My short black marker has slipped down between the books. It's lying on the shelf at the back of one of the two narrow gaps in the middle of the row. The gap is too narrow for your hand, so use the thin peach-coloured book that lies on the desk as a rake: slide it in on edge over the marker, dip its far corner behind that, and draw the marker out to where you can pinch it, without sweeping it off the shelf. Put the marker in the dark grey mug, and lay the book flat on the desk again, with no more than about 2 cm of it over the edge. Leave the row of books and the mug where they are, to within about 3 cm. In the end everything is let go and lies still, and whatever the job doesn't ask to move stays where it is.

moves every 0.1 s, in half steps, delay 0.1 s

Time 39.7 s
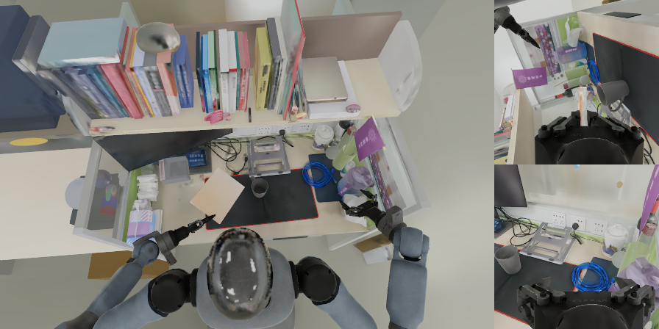C565 R599757337464557574590501544103e604729194 L458771315582516555471595515012e365716201

L475558467492480483490
L476556470494480484490
L476556470494478484490
L476554470495478487490
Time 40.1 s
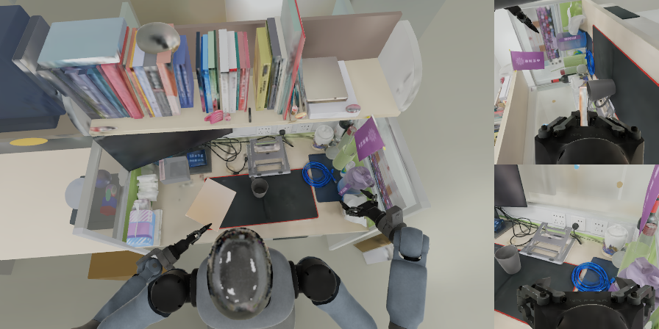C565 R599757337464557574590501544103e604729194 L453783309574510566481598507012e369717196

L477556468497478488490
L477556468497478488490
L479554469497478488490
L479552469498476488490
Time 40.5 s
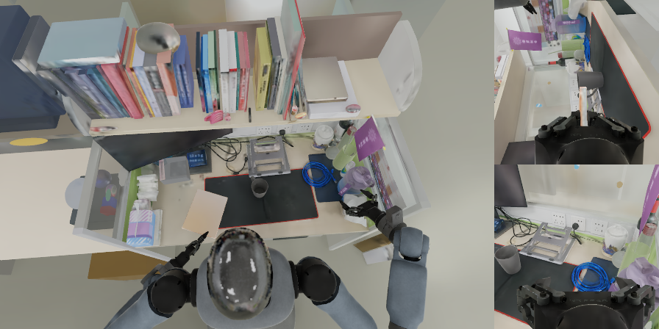C565 R599757337464557574590501544103e604729194 L449794303565507576488599502012e374722190

L478556466500474489490
L479556467499476491490
L480554470499478491490
L483548473501480492490
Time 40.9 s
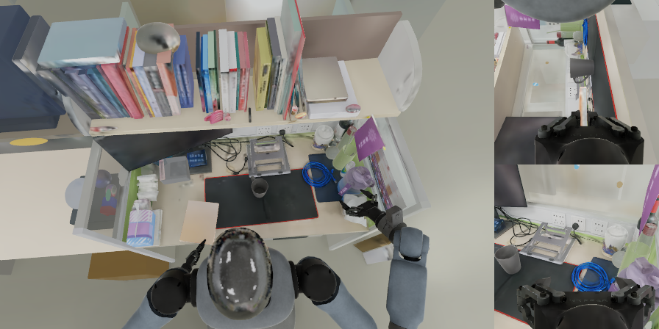C565 R599757337464557574590501544103e604729194 L444806295550503587496600500012e385731182

L486544477502484494490
L491528485501490498490
L493524495501494498490
L498522499
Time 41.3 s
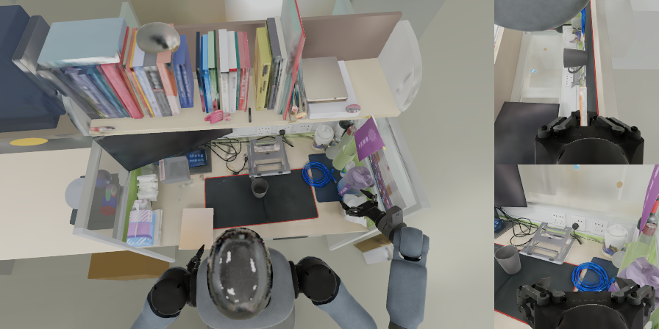C565 R599757337464557574590501544103e604729194 L441815291541501591499600500012e393737178

L500522500501496498490
L500516500
L500510500
L499506502
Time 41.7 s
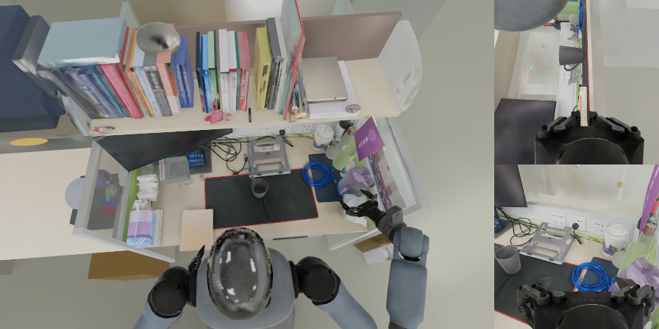C565 R599757337464557574590501544103e604729194 L441819291539501592499600499012e395741179

L502504501
L502506501
L501506503
L501506503
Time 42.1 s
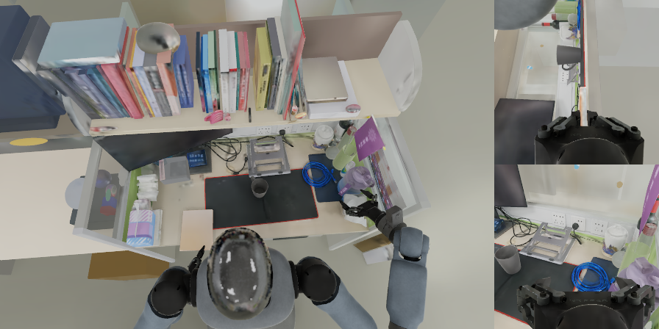C565 R599757337464557574590501544103e604729194 L440822291539501592499600499012e396743179

hold
hold
hold
hold
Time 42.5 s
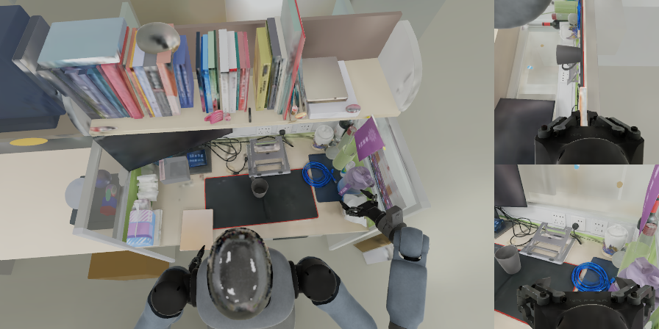C565 R599757337464557574590501544103e604729194 L440822292539500592499600500012e396744180

L503498499500500500519
L502498501500500500519
L500498500500500500516
L500500500500500500505
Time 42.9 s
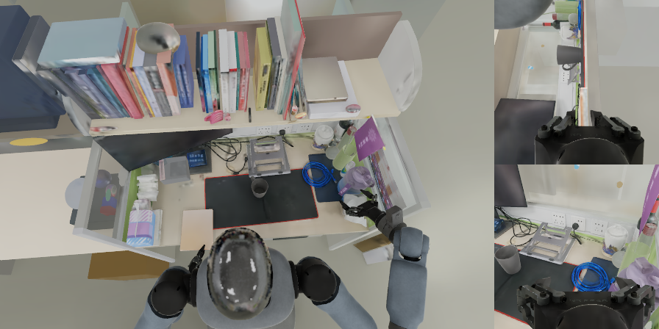C565 R599757337464557574590501544103e604729194 L441822292539500592500600500027e396744179

L501502498
L500502500
L498502499
L499500497
L497500497
L493500482
L486502468
L481506459497500501500
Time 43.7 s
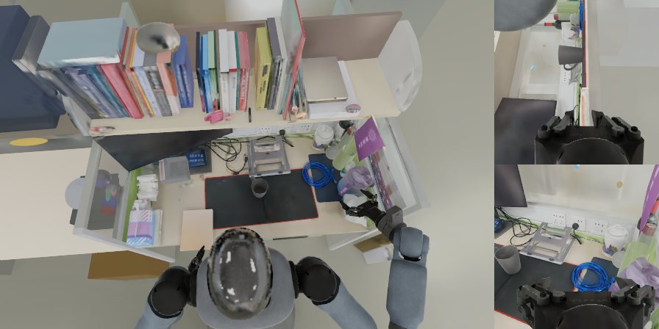C565 R599757337464557574590501544103e604729194 L440821290539499592500600501029e396743179

L477504457495502502500
L476504470489504506485
L476504485483506508485
L480496500484508506480
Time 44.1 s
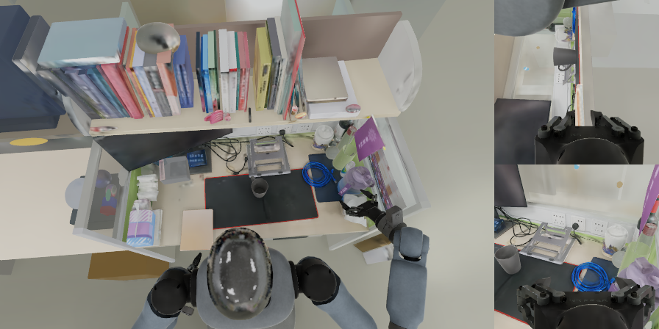C565 R599757337464557574590501544103e604729194 L436823283541506591497600495021e393737178

L484494506484508506488
L489496519489506506489
L494494530495502502500
L495494541
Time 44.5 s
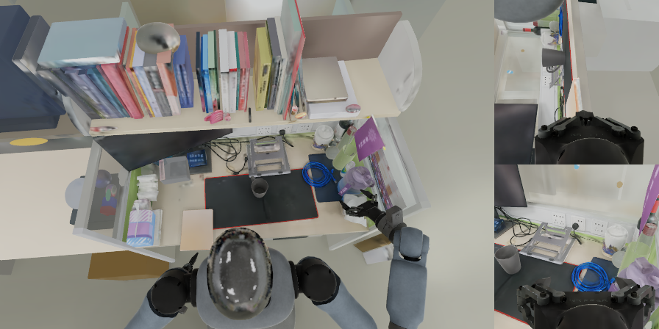C565 R599757337464557574590501544103e604729194 L432823285544517588492599485000e387730180

L497496547
L496494550
L495494548
L496490529
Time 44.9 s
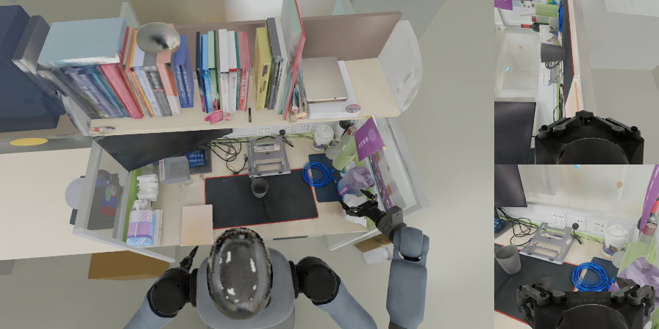C565 R599757337464557574590501544103e604729194 L432823293544518588492598484000e385732182

L497486512
L499474487
L502464470
L505468469
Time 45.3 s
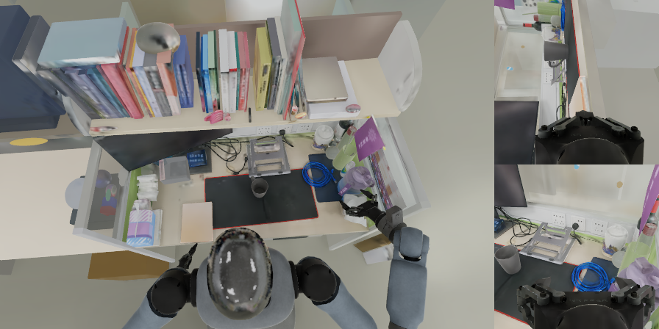C565 R599757337464557574590501544103e604729194 L432819293544517588492598485000e384730182

L503474477
L500484489
L501494498
hold
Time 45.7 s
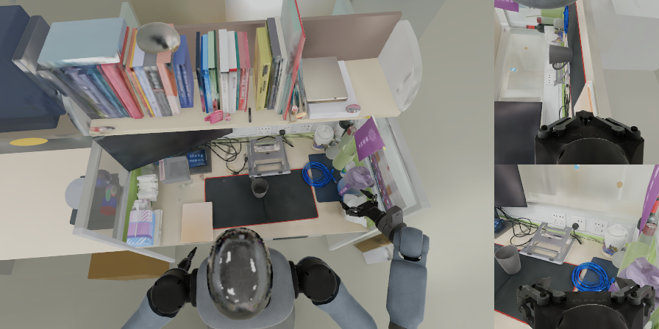C565 R599757337464557574590501544103e604729194 L432815289544517588492598484000e384724180

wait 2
L503488512501506503500
L509478524498510506500
L521454546496516509500
L531434564497522512500
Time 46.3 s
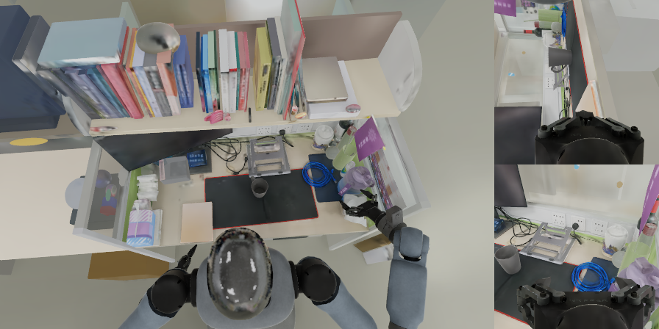C565 R599757337464557574590501544103e604729194 L433813293548521585488598483000e380721183

L537418577499526513500
L540416578498528514500
L543414577501528518514
L544414575503526519506
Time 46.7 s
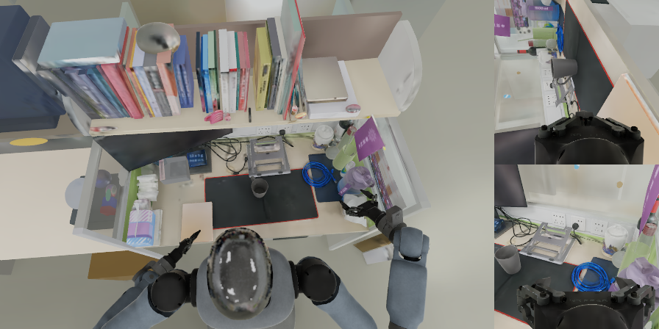C565 R599757337464557574590501544103e604729194 L439798308559529575473595484001e371713192

L544416574503524519505
L543414573505522519500
L542412575508522521505
L544412574510520522505
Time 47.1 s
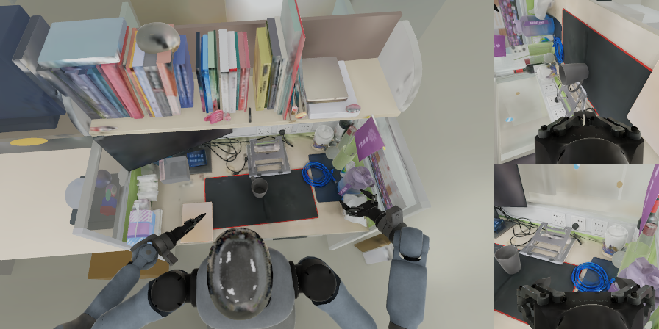C565 R599757337464557574590501544103e604729194 L447783324566538565458590491005e364711203

L545412572511518524506
L546410570513518525500
L545410567515514526506
L543412567516512529505
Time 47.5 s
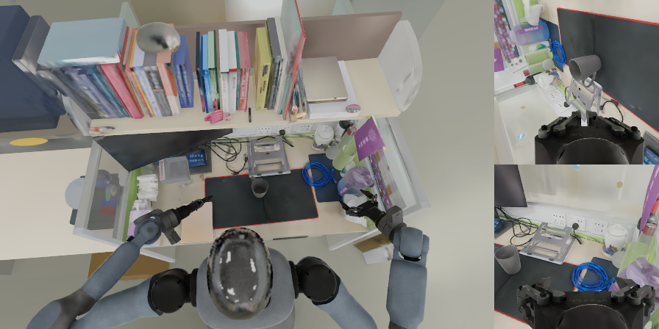C565 R599757337464557574590501544103e604729194 L455766339566546560441581502011e357711221

L547410564518510529507
L546410566519506528505
L548410560519502528507
L548410560520500530505
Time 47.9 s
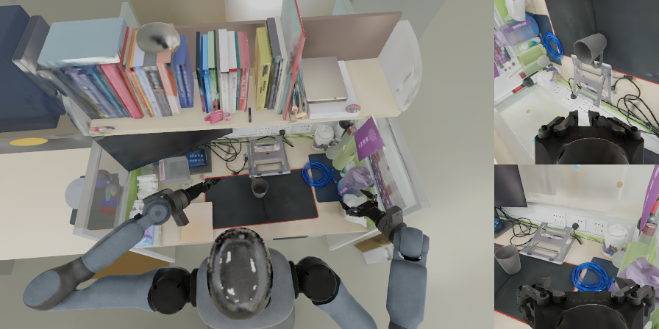C565 R599757337464557574590501544103e604729194 L464749352558552562426566514018e353702245

L549408558519498532506
L549406558520496530500
L550404556520492530500
L549406554520488530500
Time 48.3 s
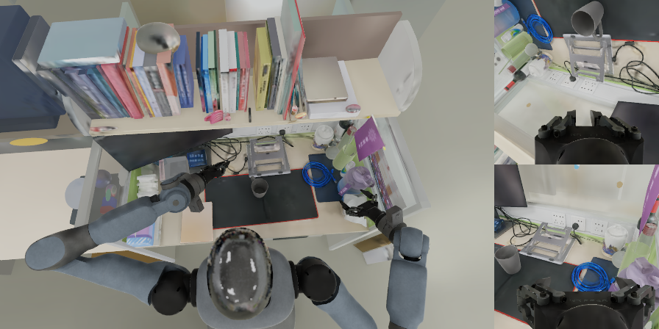C565 R599757337464557574590501544103e604729194 L474731364544556570413545519024e360683271

L551402553520488530500
L552404551520486530500
L552400551519482528500
L553402549517480527500
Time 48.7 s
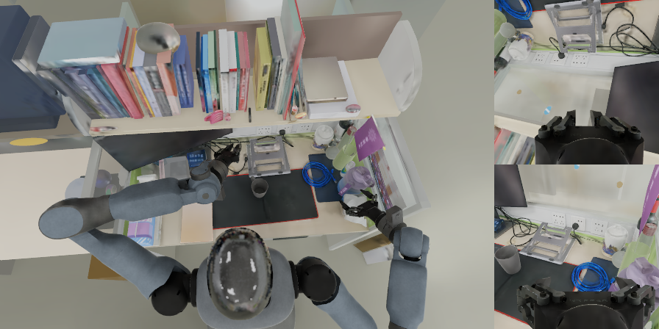C565 R599757337464557574590501544103e604729194 L485713374523554581403521514024e381661289

L551402548518478525500
L550406546516478522500
L536428533511484516500e602432490
L523448523507488509500e574446475
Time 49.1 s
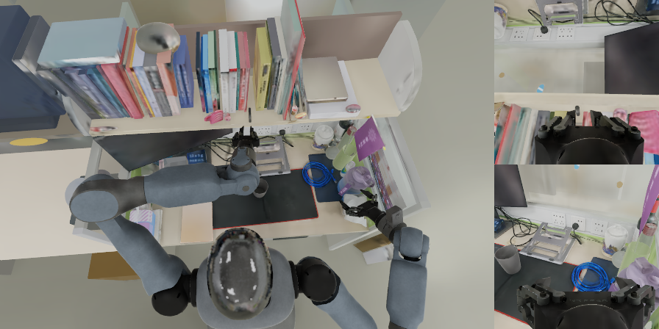C565 R599757337464557574590501544103e604729194 L495696382502547588400503501024e406643296

L504470515505492504500
L501490507
L497500503
hold
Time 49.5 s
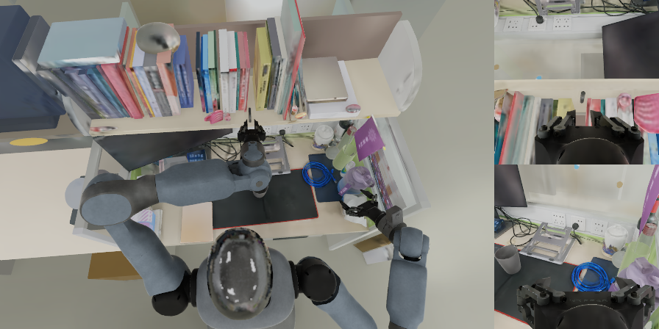C565 R599757337464557574590501544103e604729194 L497691384497545589400500497024e414638293

hold
L497508507
L498516514
L498532525
L499544532e512504512
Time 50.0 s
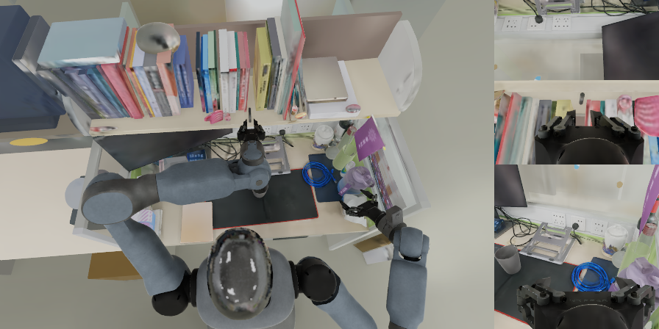C565 R599757337464557574590501544103e604729194 L497693386497545589400500497024e415638294

L498542530e513504510
L499530523
L499518517500500500496
L500514511
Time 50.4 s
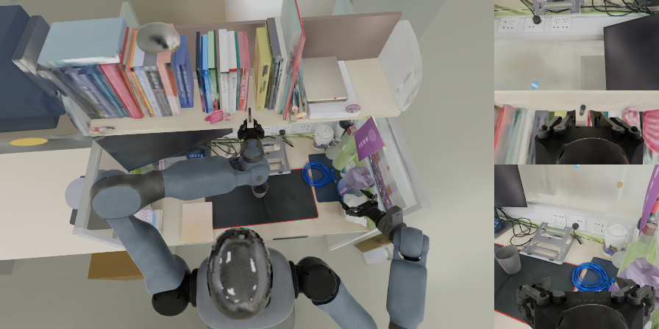C565 R599757337464557574590501544103e604729194 L497699391497545589400500497024e417639297

L500506504500502500476
L501504503500502500478
L500502500500500500488
L500502500500500500493
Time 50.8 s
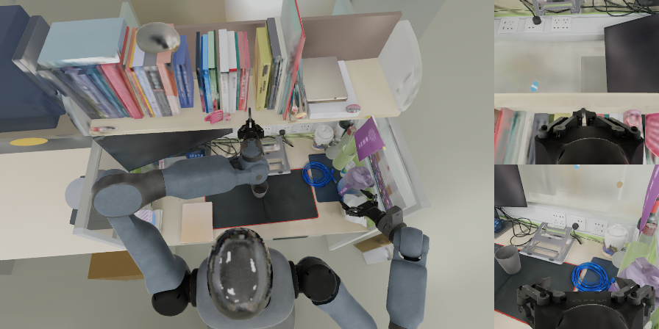C565 R599757337464557574590501544103e604729194 L497701392498545589400500497008e417640297

L500502500500500500493
L500502500500500500493
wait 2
L501498498
L501496498
L501482487
L501468478
L501464477
L503472477
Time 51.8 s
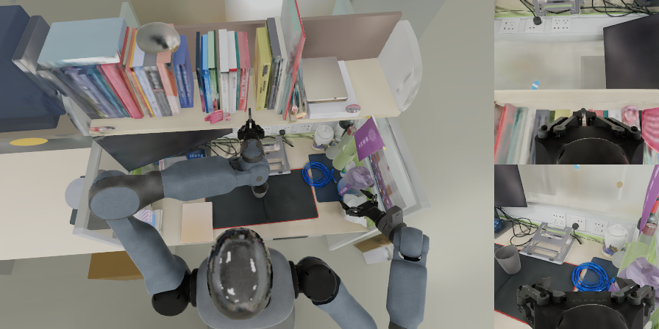C565 R599757337464557574590501544103e604729194 L497698390497545589400500497008e416639296

L502484486
L500490496
L498496499
hold
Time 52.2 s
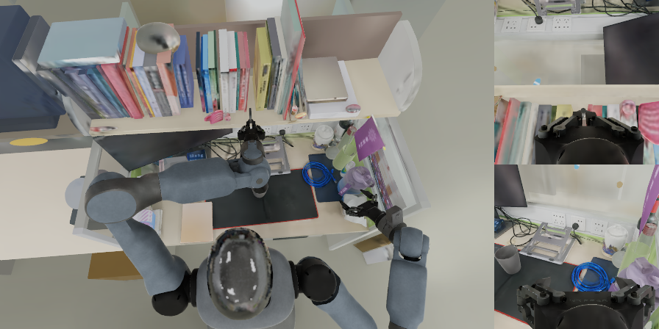C565 R599757337464557574590501544103e604729194 L497695388498545589400500497008e415638294

hold
L503494484496504498493
L505494469494508498493
L511494448490516493493
L514502432486520492493
L511500444490516493493e460500472
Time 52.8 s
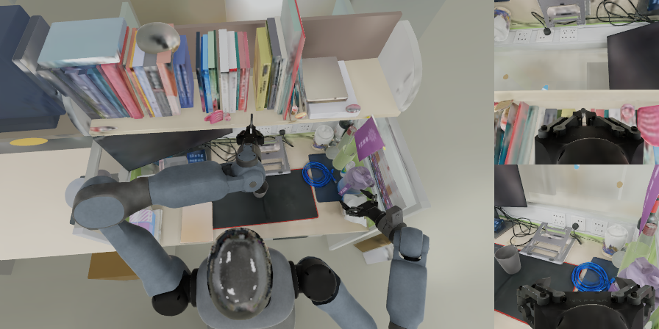C565 R599757337464557574590501544103e604729194 L498695380506550586400503505008e409638291

L514520447486516496493e471502481
L513534445481516498493
L511536450481514498493
L511548464483510499493
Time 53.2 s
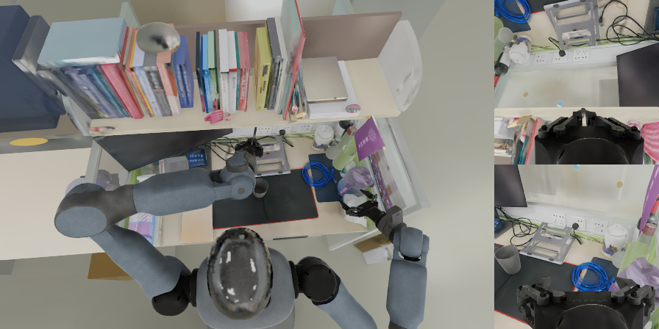C565 R599757337464557574590501544103e604729194 L501699368517560579401507516008e402640288

L511562470482508501493
L511572470480508502493
L510572478481506503493
L507574488483504504493
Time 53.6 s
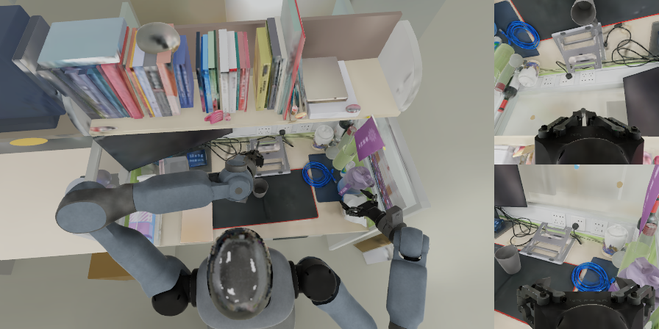C565 R599757337464557574590501544103e604729194 L503711362521569569402509520008e401643291

L508578491482502505493
L505552493488502503493
L505548498490500502493
L504560500488500503493
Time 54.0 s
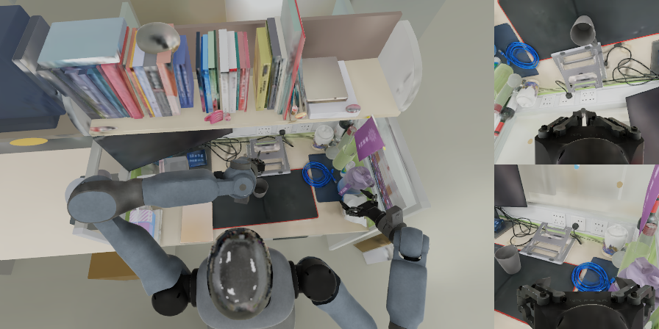C565 R599757337464557574590501544103e604729194 L504724360519576561403508521008e403645296

L507578499482500505493
L504548502489500504493
L504548502490500502493
L506562502488498503493
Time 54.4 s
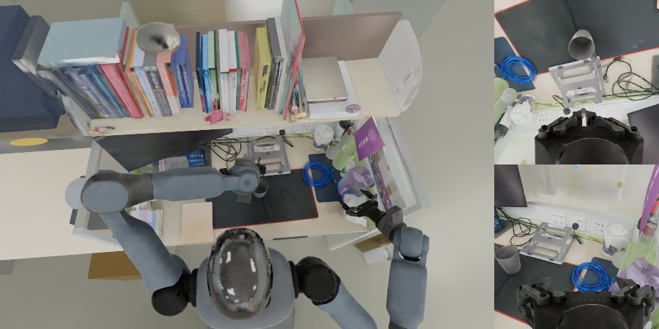C565 R599757337464557574590501544103e604729194 L505735360517582555402507520008e407648301

L506578502484498506493
L505548504489500504493
L503548503490498502493
L506562502488498503493e517540540
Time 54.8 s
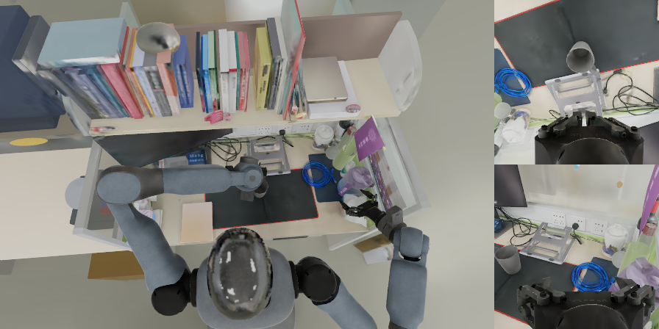C565 R599757337464557574590501544103e604729194 L505747360514587548402505520008e411651307

L506578502484498506493e521550546
L505548504490500502493
L505546504490500502493
L506562502487500505493
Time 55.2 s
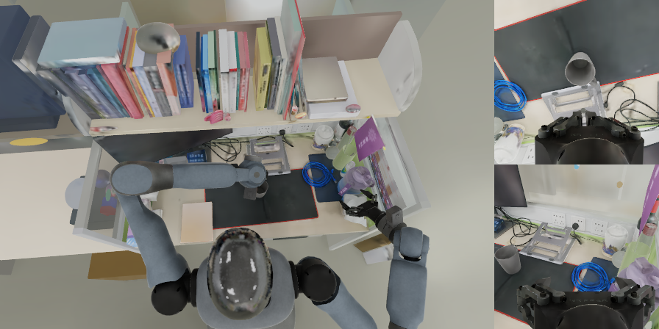C565 R599757337464557574590501544103e604729194 L506759360511591540402504518008e415659314

L506576501484498506493
L504548500489498504493e509548530
L504540502490500502493e503552528
L507544499488500502493
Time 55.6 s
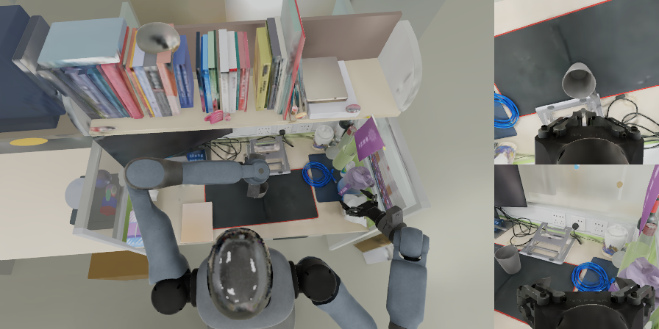C565 R599757337464557574590501544103e604729194 L506770360507594533402501518008e419665319

L504544500490500502493
L505536498492500503493
L503530499495500502493e503542519
L503522499e495544515
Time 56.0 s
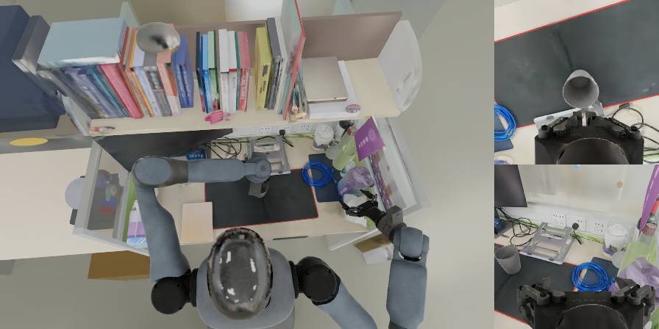C565 R599757337464557574590501544103e604729194 L507778359505596526402501518008e421672323

L503520497496500500493
L504514502496500500493
L504514502
L503514499496500500493
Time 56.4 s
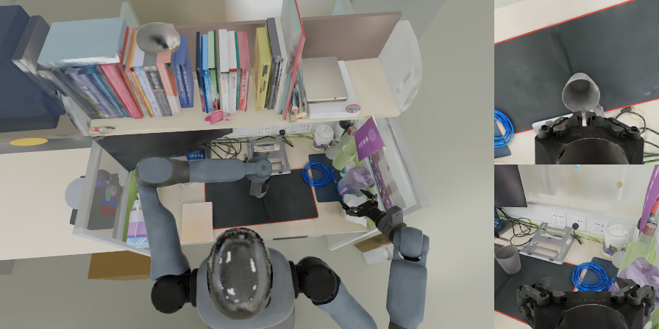C565 R599757337464557574590501544103e604729194 L508782359505597524402500518008e421678325

L503516497e501530509
L503516499497500501493e500532511
L503510497
L501502503
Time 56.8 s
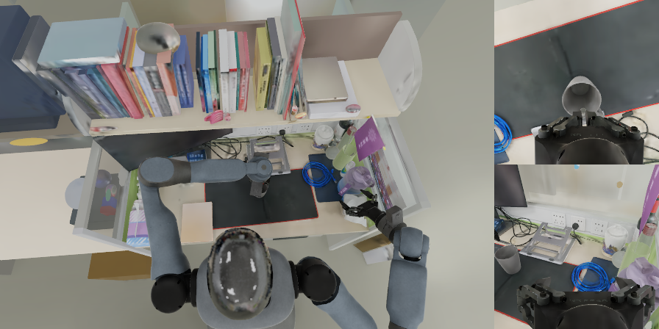C565 R599757337464557574590501544103e604729194 L508785359504598521402500519008e421682327

hold
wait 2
L502518501
L501532498
L498556495
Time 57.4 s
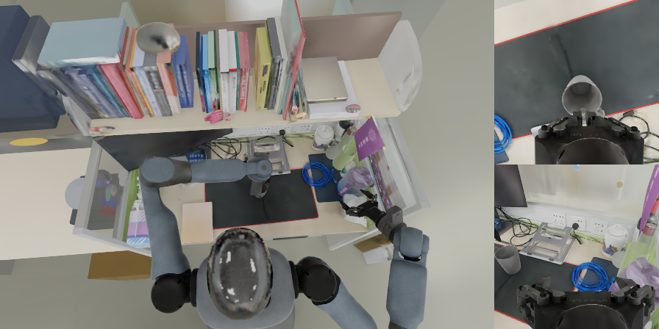C565 R599757337464557574590501544103e604729194 L508785359505597522402500519008e421683327

L500564496
L499550493e500550511
L500540496e496550509
L501538498
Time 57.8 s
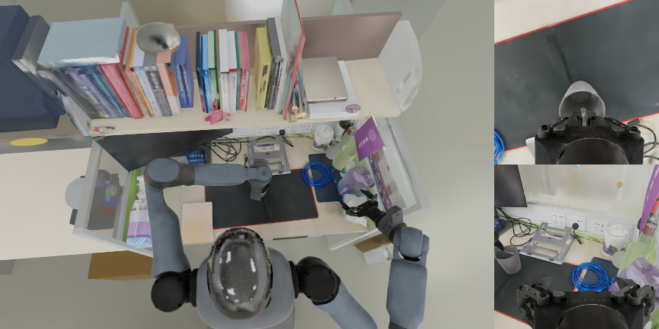C565 R599757337464557574590501544103e604729194 L508796358504598522402500519008e422690329

L499536497
L500530500
L501524498e498534504
L501520498e495536502
